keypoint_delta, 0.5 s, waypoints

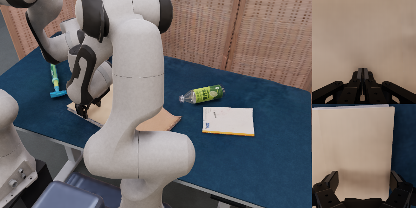R -270 857 898, -2 99 12, -55 9 -83, 72. L -257 856 1043, 30 94 -18, -56 2 -83, 1. Camera 884, 0 67 74, 100 0 0

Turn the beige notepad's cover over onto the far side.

R523449527498498499505500506 L497515490497501500493502493
